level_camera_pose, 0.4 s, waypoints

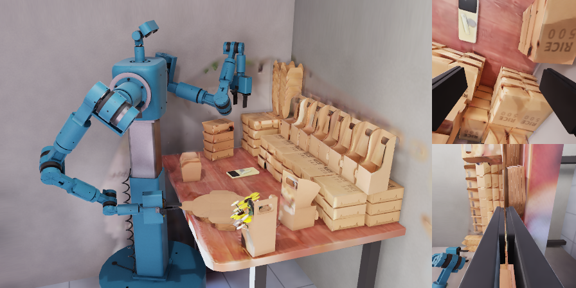R -162 872 1603, 99 0 16, 0 100 0, 2. L 130 561 2176, 0 100 0, -58 0 81, 72. Camera 896, 0 34 94, 100 0 0
R459718651599500516500600500002 L533640794500600500442500581072

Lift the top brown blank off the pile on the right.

R458717650599500517500600500000 L533640794500600500442499581072
